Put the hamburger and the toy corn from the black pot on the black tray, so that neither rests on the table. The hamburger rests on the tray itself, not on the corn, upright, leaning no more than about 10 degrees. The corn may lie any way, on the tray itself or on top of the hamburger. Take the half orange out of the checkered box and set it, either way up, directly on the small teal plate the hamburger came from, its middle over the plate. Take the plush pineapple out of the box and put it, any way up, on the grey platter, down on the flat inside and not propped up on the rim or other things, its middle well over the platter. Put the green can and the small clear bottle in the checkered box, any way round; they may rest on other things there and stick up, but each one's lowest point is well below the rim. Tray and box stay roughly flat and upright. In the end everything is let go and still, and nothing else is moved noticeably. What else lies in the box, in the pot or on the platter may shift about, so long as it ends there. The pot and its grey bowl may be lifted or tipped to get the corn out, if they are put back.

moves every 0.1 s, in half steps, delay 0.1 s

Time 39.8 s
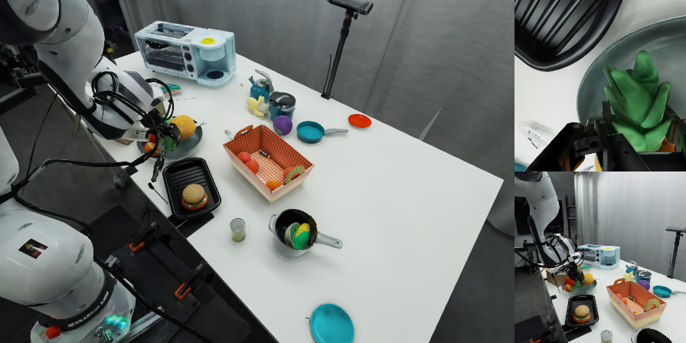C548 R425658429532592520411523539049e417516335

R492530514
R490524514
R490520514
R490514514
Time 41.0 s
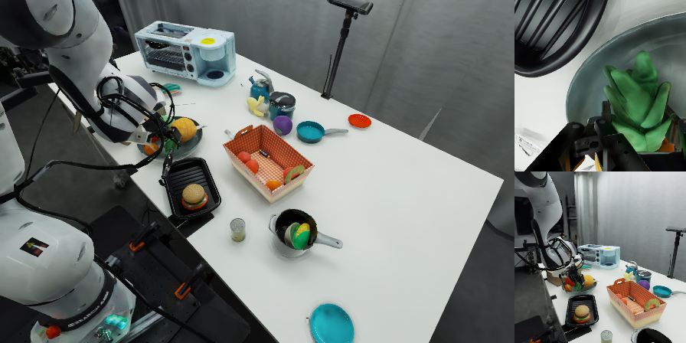C548 R424662431531593521411521541049e417519339

hold
hold
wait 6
R501498498500500500516
R501498498500500500516
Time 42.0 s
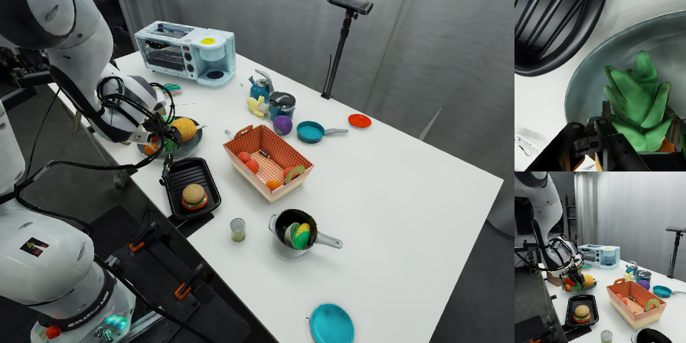C548 R424662431531593521411521541048e417519339

R501498498500500500516
R501498498500500500510
hold
hold
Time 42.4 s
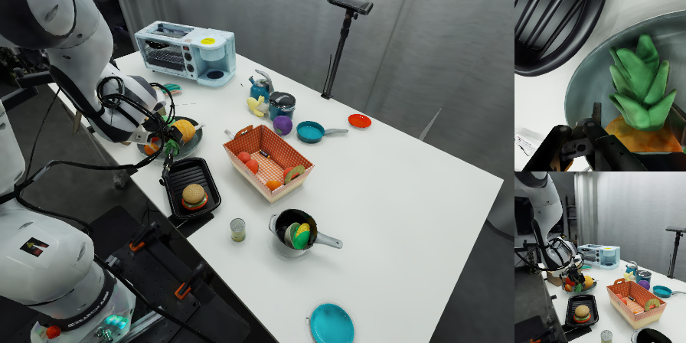C548 R424662431531593521411521541065e417519339

hold
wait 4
R496462493500502500500
R490428489498504499500
R505394472495518503500
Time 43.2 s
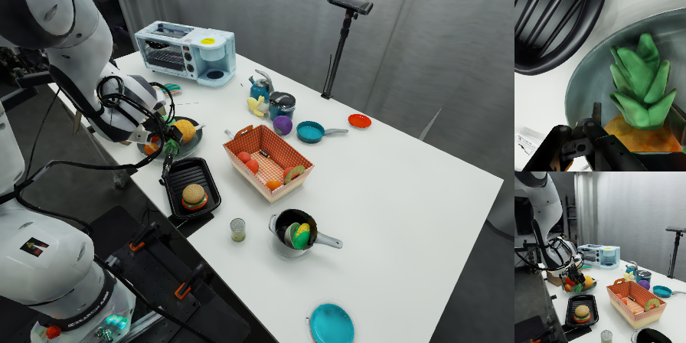C548 R424661431531593522411520542065e417518338

R524372455491530504500
R551388439488536505500
R570414432488534505500
R577442429488532507500
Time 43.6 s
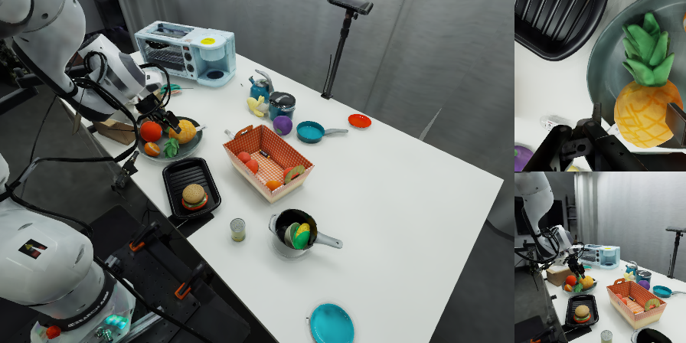C548 R426646430531593517417518553065e414513328

R580468430487532509500
R581480435487532509500
R582486439487530509500
R582490441487530509500
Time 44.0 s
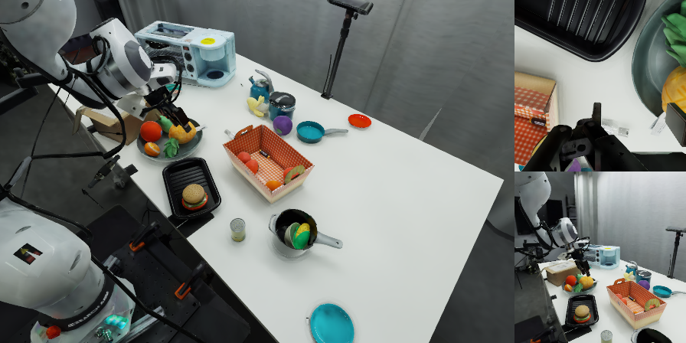C548 R440638422531595508429518568065e414509319

R581492443487530511500
R581492445489530511500
R582494449489530511500
R585496454489532511500
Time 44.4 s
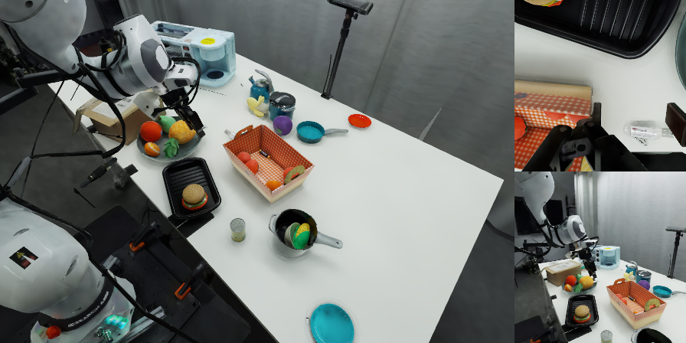C548 R453636414528596500440518578065e415509317

R583496458489530511500
R582500462489530511500
R582504464489530511500
R581510466488532513500
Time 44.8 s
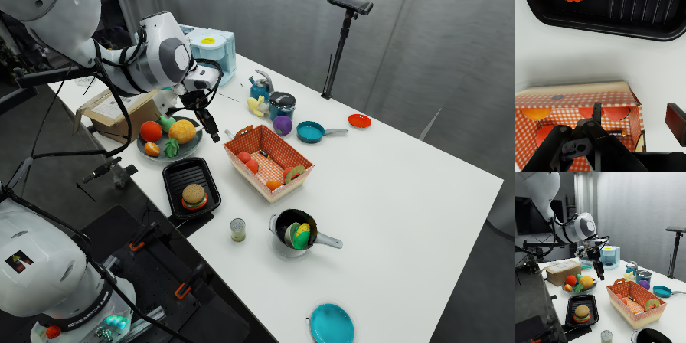C548 R467635407525597493454518587065e418509316

R583516468488532515500
R584518471490532516500
R583520474490532516500
R583522474490532516500
